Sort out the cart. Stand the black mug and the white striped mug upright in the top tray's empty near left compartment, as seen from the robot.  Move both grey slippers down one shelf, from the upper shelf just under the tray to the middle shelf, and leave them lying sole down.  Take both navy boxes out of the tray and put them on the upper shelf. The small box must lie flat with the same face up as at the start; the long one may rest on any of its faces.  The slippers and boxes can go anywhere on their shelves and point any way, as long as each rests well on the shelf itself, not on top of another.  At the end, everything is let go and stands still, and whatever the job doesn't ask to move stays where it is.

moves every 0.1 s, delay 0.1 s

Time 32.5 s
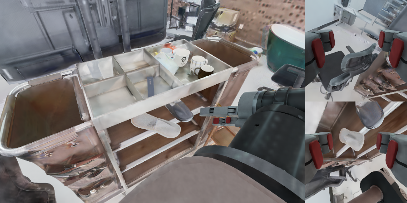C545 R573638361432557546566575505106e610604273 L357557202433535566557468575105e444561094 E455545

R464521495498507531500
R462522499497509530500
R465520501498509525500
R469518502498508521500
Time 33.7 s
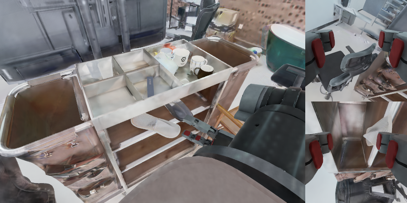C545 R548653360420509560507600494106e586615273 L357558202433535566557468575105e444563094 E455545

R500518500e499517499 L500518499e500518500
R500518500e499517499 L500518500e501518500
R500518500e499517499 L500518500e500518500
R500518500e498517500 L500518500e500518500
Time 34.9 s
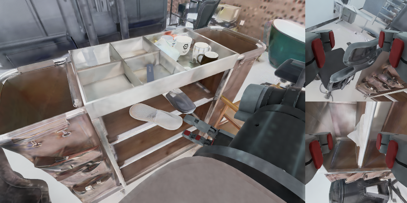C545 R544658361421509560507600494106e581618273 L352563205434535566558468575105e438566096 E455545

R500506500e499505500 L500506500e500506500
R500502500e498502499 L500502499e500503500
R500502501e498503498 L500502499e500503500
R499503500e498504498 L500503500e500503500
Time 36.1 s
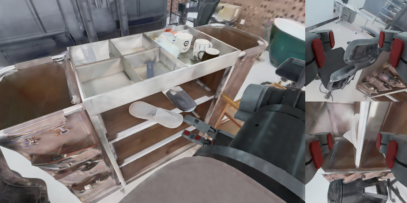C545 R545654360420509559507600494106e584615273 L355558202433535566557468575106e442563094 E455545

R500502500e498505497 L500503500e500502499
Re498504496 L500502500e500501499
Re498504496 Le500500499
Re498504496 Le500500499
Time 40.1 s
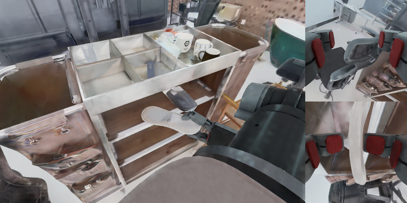C545 R541645361420508559507600496009e578614270 L355559202433535566557468575106e442564094 E455545

R532514453499499499498
R528521453498499498498
R515537464495500496498
R503551476493500493498
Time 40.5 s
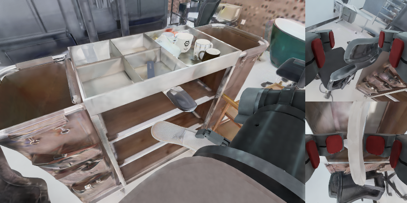C545 R554653341419511558510599494009e589610266 L355559202433535566557468575106e442564094 E455545

R492555489493500491498
R484557499493501491500
R475551512494500493500
R470546523495500494500
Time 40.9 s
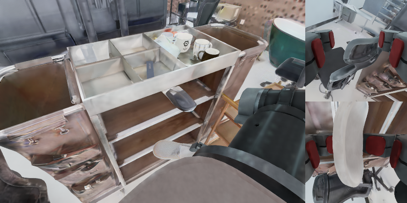C545 R548680338422530555524596483007e586611267 L355559202433535566557468575106e442564094 E455545

R465535533498500496500
R463526540499500498500
R461519544
R461515547
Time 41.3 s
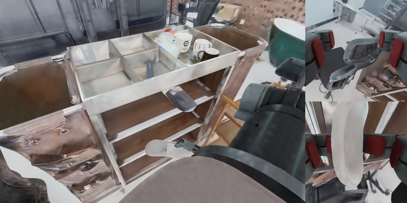C545 R532693354424535555529594480006e577616274 L355559202433535566557468575106e442564094 E455545

R460513545
R461514545499500499500
R459515541498500498500
R458515537498500497500
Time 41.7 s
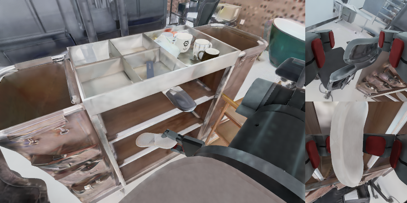C545 R515700373425537554530593479006e568619283 L355559202433535566557468575106e442564094 E455545

R460516532497500496500e482502516
R462518527497500496500e484501515
R469520522497500496500
R476523519497500495499
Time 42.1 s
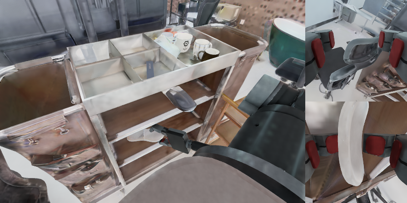C545 R501706384427543553535590475008e562620290 L355559202433535566557468575106e442564094 E455545

R485520512498500496500
R492516508499500497500
R497510504499500498495
R499502502500500500494
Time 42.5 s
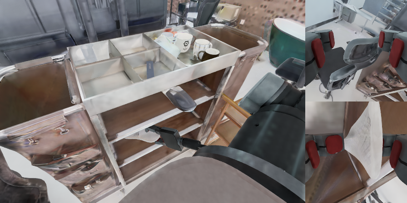C545 R495715389429549551540587472012e559620296 L355559202433535566557468575106e442564094 E455545

R500500500500500500494
R501500500500500500494
hold
hold
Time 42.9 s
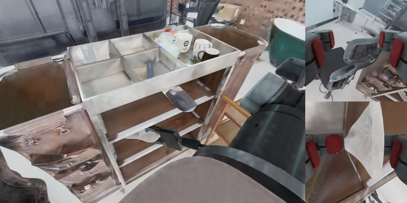C545 R495715389429549551540587472013e559620297 L355559202433535566557468575106e442564094 E455545

hold
hold
R500501500500500500540
R500500500500500500540
R500500500500500500540
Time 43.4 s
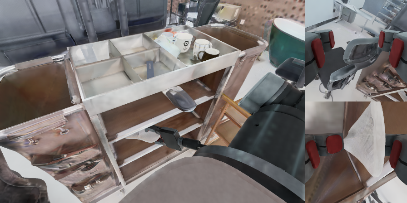C545 R495715389429549551540587472049e559620297 L355559202433535566557468575106e442564094 E455545

R499500500500500500540
R500500500500500500540
R499500500500500500527
R500500500500500500512
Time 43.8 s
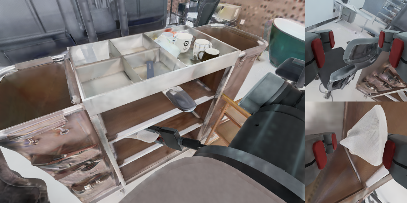C545 R495715389430549551540587472099e559620297 L355559202433535566557468575106e442564094 E455545

hold
R501503499496500495500
R502506498493500490500
R504505495492499488500
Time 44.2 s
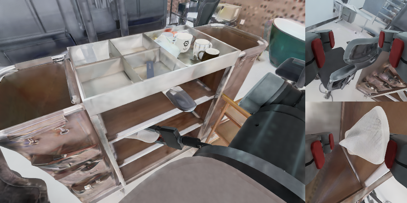C545 R496716389432555549544584468106e558619295 L355559202433535566557468575106e442564094 E455545

R507505493490499487500
R516499489494499490500
R523494483496499493500
R529492481497500494500
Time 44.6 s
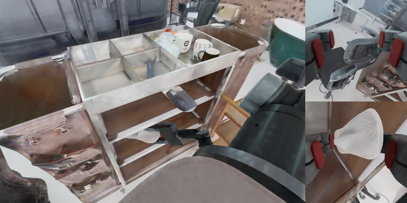C545 R502716386442570542557571459106e555618288 L355559202433535566557468575106e442564094 E455545

R531491478497500495500
R525493482498500497500
R519494489499500498500e514500487
R508498493e511501493
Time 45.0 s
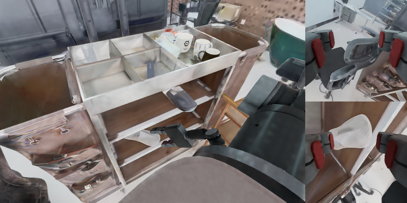C545 R512713377446575539561566456106e558617281 L355559202433535566557468575106e442564094 E455545

R502500498
hold
hold
R510496494502499500500
R521491488504499501500
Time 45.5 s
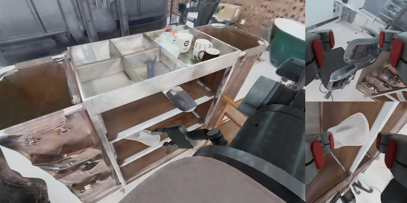C545 R514712376446575538562566457106e562617278 L355559202433535566557468575106e442564094 E455545

R537481487508495499460
R547473487512491496460
R550468496516487492460
R550465503518484489460e541493486
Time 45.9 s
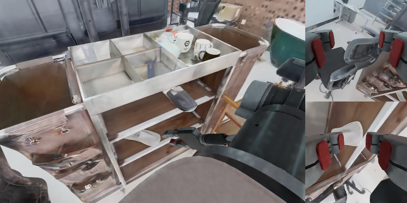C545 R533700371444570544570569479014e573614270 L355559202433535566557468575106e442564094 E455545

R548462509519483487485e541492490
R546463510520483485486
R541459510521483485500
R539455510520482486500
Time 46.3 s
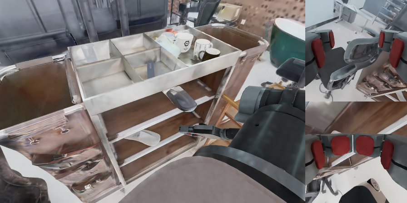C546 R552683376446567552583552519000e588611267 L355559202433535566557468575106e442564094 E455545

R536451508521483488500
R531447507522484489500
R525444505521486492500
R521443504521487493500
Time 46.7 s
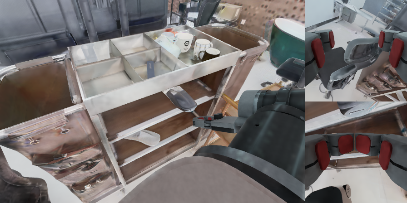C546 R565659379443558558581526553000e598606266 L355559202433535566557468575106e442564094 E455545

R516444509522490495500e513491498
R514447515523493498500e508497502
R507461521519497500500
R502475526514502502500
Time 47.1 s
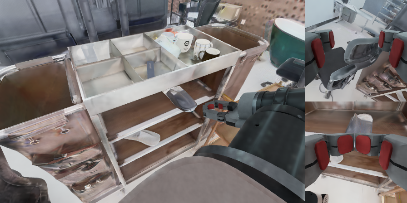C546 R571639384438542566575505566000e602604266 L355559202433535566557468575106e442564094 E455545

R498486522509503503500
R497494517505503503500
R499498509503501502500
hold
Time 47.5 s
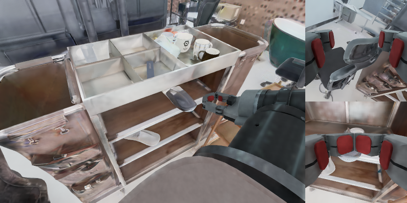C546 R571633392440531573577499564000e599608269 L355559202433535566557468575106e442564094 E455545

hold
hold
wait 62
R490500506501502501500
R479499512503503503500
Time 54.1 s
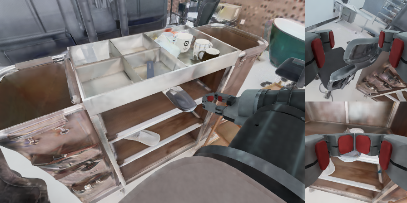C545 R569633394440530574578498563000e595610270 L355559202433535566557468575106e442564094 E455545

R467499520504503504500
R459499527504504504500
R458498531503504503500
R460499534501503502500
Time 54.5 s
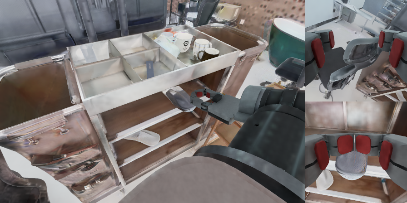C545 R554633405443523579581499558000e585614273 L355559202433535566557468575106e442564094 E455545

R463501536499501500500
R467500538498500499500
R469500538498500498500
R471503537497500497500
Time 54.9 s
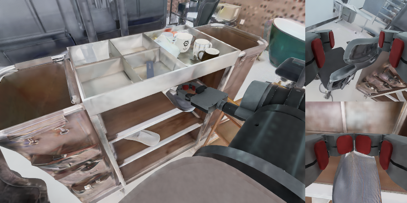C545 R539634421445526579582500557000e579619284 L355559202433535566557468575106e442564094 E455545

R474506536496500496500
R476508534496500496500e502505538
R480513530496500496500e500503533
R481519525496499496500
